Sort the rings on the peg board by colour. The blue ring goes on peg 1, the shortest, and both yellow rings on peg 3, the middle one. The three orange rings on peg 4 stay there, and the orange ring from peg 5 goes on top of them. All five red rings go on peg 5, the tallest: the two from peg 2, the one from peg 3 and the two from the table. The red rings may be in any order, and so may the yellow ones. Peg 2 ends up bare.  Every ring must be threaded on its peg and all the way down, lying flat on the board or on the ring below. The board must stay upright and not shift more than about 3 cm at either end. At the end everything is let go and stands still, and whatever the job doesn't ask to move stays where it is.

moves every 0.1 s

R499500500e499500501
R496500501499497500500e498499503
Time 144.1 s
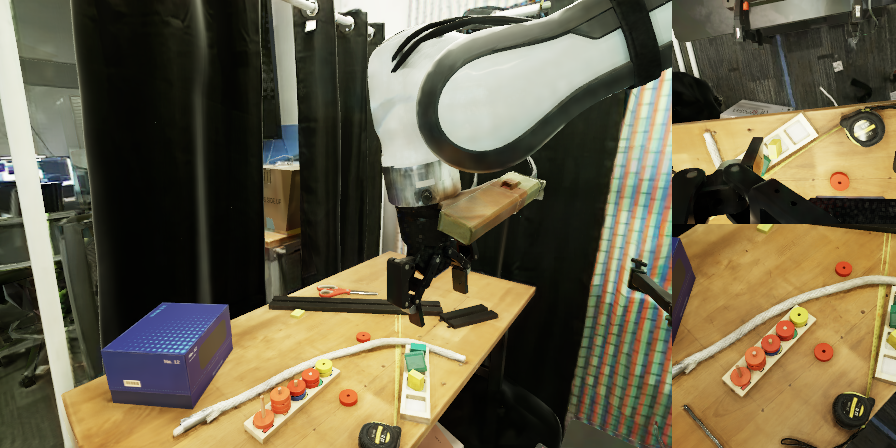C515 R541564351520598506420520443087e625472282

R491501502498493501500e495497507
R484502503496487502500e492495513
R476502505494482502500e488494518
R470503507493478503500e484492524
R465504509491475503500e480491530
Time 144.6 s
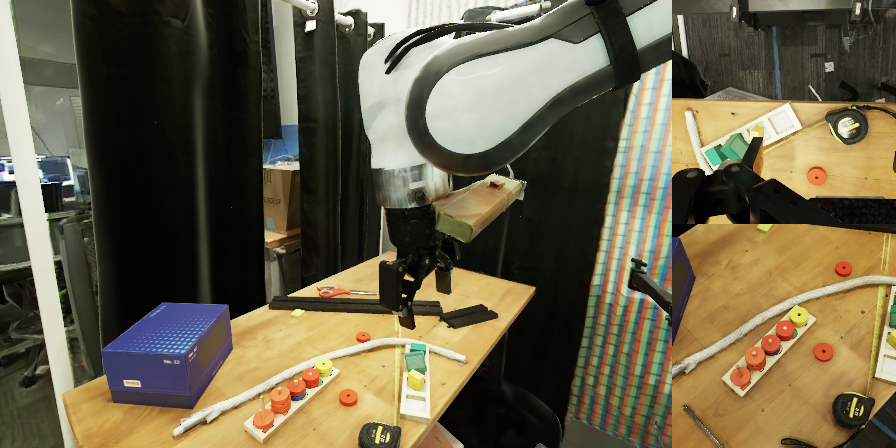C515 R535565352517598505431516429087e622471285

R460506510491472504500e476491534
R456508511490469504500e473491537
R453511512490466504500e469493538
R451513513490464504500e466494540
R449516514490463504500e463496541
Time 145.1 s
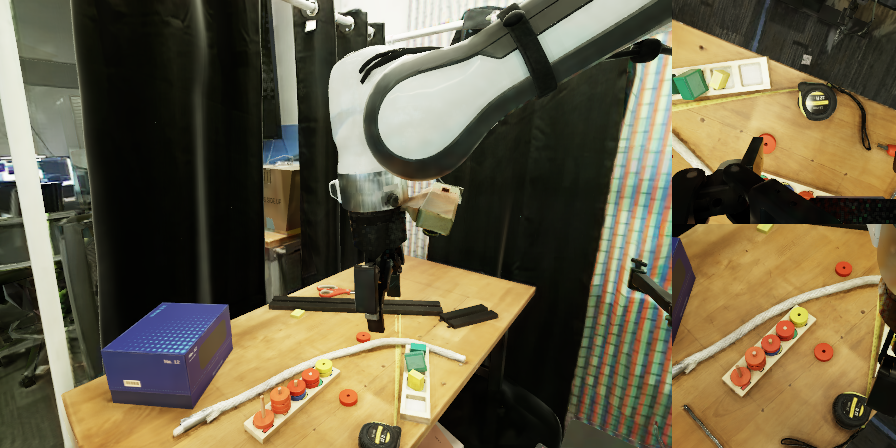C515 R521569356512599502464506407087e614468296

R448518515491462505500e461499541
R447521516492461505500e458502540
R447524516493461505500e457504538
R447526516493461505500e455507537
R448528516494462505500e455510535
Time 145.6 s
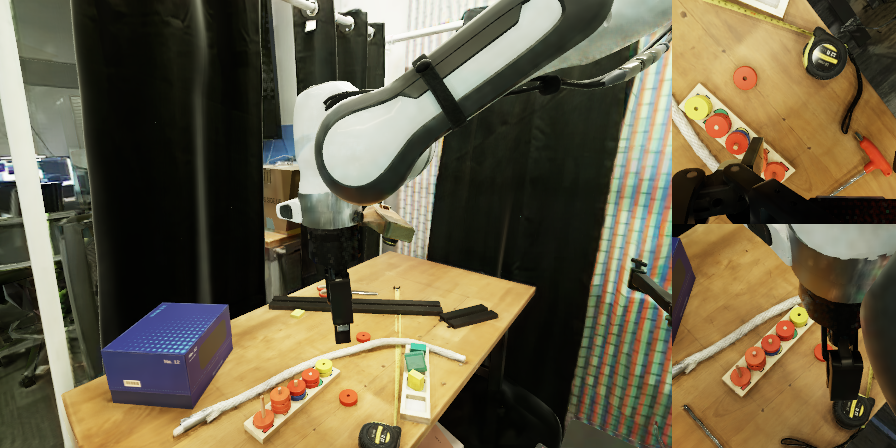C515 R504577361506600499513498401087e601469309

R450530517495463504500e455512533
R452531517497464504500e455514530
R455532517498465504500e457516527
R458532516498466504500e459517524
R462531516499469503500e462517521
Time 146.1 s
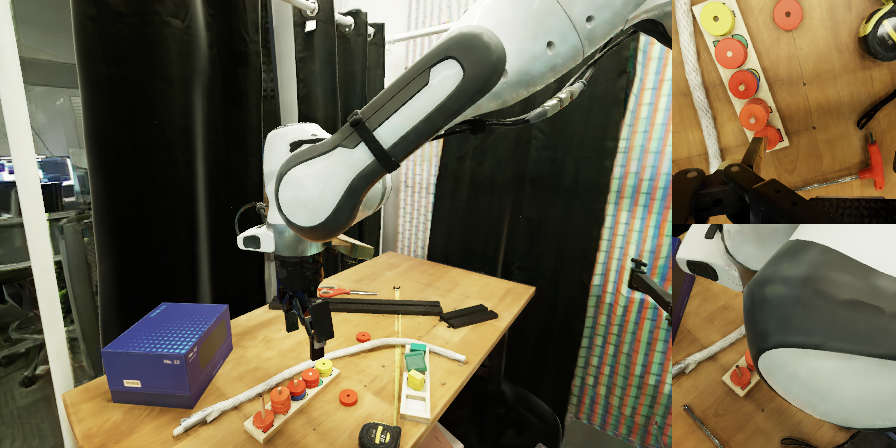C515 R490589366503600498554497416087e587473318

R465529515500471503500e464517518
R468527514500474503500e468517515
R472524512500478503500e472516512
R476520510500481502500e476514509
R481515508500485502500e481511507
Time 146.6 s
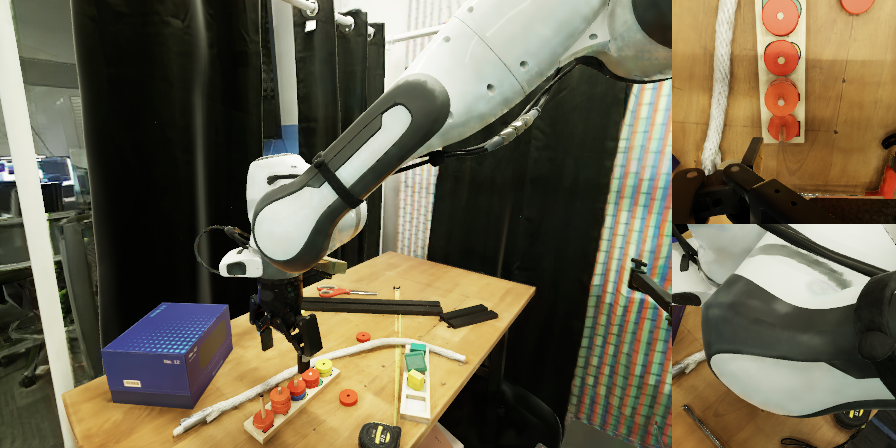C515 R481598370502600500576499435087e577478323

R485510506500490502500e486508505
R489505504500494502500e491505503
R492502503500496502500
R494500503
R495500503
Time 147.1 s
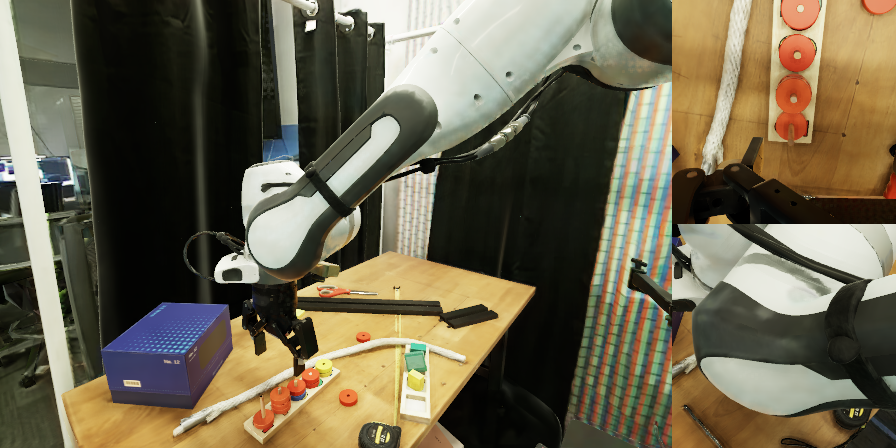C515 R479600371501600500580499440087e575479324

R496501502
R496501502
R497501502
R497501501
R498501501
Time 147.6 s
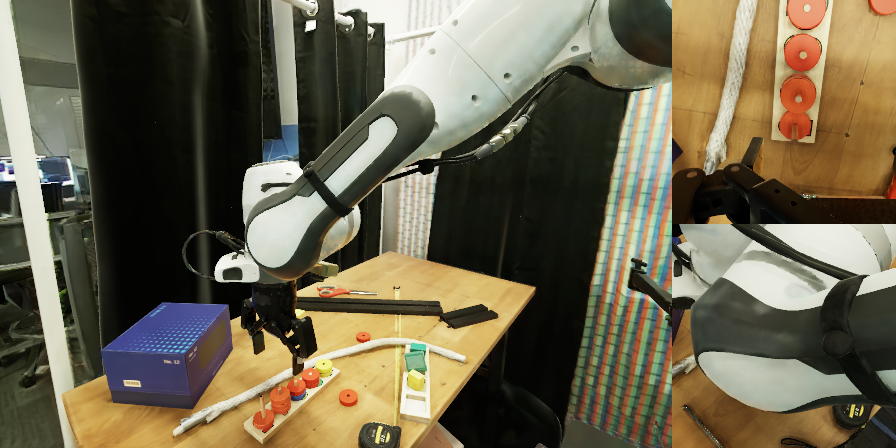C515 R478600371500600500581500441087e575480324

hold
hold
hold
hold
hold
R499506499500501500483
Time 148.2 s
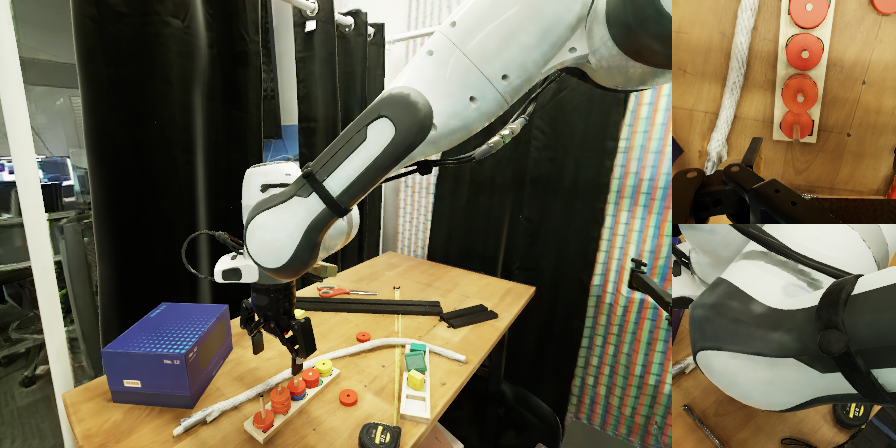C515 R478600371500600500581500441086e574480324

R497512498500501500483
R493526496500502499485
R489537495500503499495
R488539495500503499500
R488537496500504500500
